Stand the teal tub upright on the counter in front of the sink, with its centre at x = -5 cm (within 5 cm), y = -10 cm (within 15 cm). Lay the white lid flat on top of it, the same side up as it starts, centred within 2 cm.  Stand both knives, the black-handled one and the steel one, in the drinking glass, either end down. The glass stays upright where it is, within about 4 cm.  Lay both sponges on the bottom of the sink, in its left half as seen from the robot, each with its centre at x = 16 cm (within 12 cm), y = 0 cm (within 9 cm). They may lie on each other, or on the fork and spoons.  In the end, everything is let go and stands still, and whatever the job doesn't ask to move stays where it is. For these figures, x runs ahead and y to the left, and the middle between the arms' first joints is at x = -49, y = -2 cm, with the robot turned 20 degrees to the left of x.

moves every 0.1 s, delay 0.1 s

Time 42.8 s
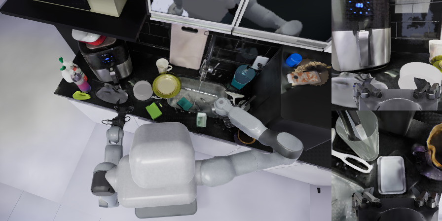C568 R602802354537593506515500401088e625698285 L425787392507527596600500493089e418781234

hold
R509508502500499499500
R517515503500498498500
R521520500
R520522499
R516517498
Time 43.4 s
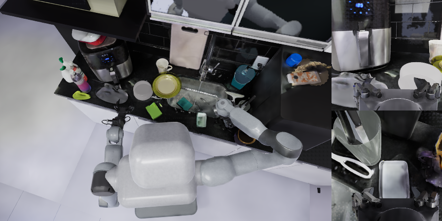C568 R608809357538592507517501402088e625699285 L425787392507527596600500493089e418781234

R511512498
R506507499
R503505498
R501503499
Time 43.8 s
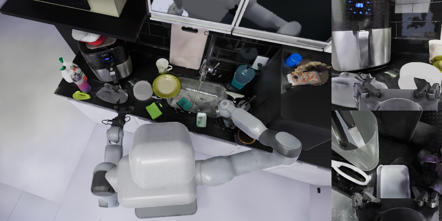C568 R611812356538592507517500401088e625699285 L425787392507527596600500493089e418781234

R501502499
R500501499500499500460
R500501498500499500460
R500501498500500500460
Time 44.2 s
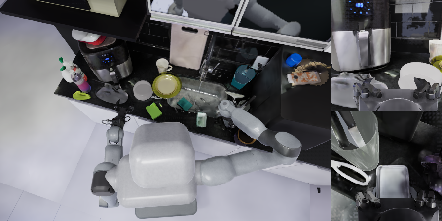C568 R612812357538592507517500402077e625699285 L425787392507527596600500493089e418781234

R500501498500500500460
R500501498500500500460
R500501498499500500460
R499496498
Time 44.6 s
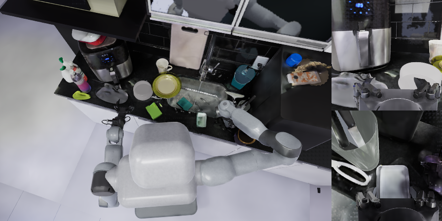C568 R612812357538592507517500402077e625699284 L425787392507527596600500493089e418781234

R498490497
R496481499
R494474502
R495482505
